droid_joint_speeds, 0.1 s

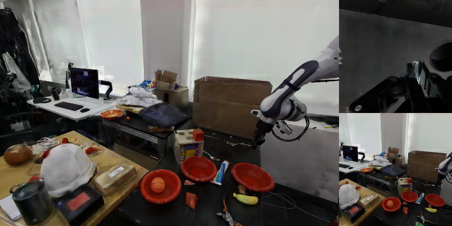R joints -45 55 12 -104 1 164 -70, 542 -316 84, 15 9 -98, -48 87 1, 14. Camera 325 528 564, 70 -62 -36, -66 -75 1

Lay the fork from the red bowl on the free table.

[0.00, 0.18, 0.00, 0.16, 0.00, 0.01, -0.03, 1.00]
